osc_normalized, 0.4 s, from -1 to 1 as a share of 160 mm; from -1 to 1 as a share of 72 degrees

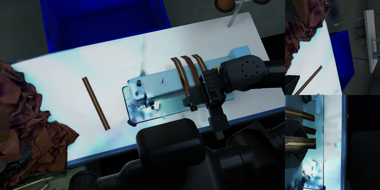R 246 -173 232, 15 0 -99, -1 100 0, 24. L 267 457 260, 77 -29 -57, -35 -94 0, 108. Camera -2 78 1252, 30 -8 -95, -25 -97 0

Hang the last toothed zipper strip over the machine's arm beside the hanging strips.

[0.003, 0.005, -0.001, 0.000, 0.006, 0.000, 0.27, 0.006, -0.055, -0.030, 0.044, 0.039, -0.067, -0.85]
